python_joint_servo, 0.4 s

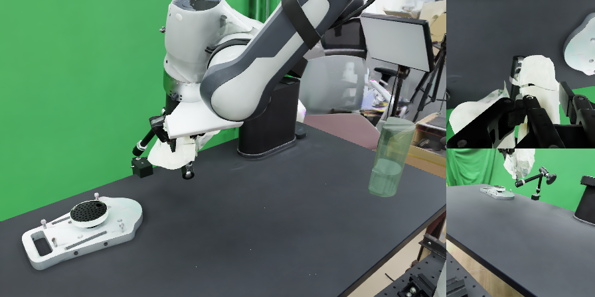R joints 29 0 -11 -137 -33 157 59, 553 163 245, 43 -10 -90, 23 97 0, 26. Camera -80 487 596, 73 -51 -46, -57 -82 0
arm.servo_j([0.505, -0.003, -0.194, -2.396, -0.583, 2.734, 1.032])
arm.gripper.move(0.026)

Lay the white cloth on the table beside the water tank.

arm.servo_j([0.509, -0.085, -0.186, -2.400, -0.504, 2.662, 0.933])
arm.gripper.move(0.000)
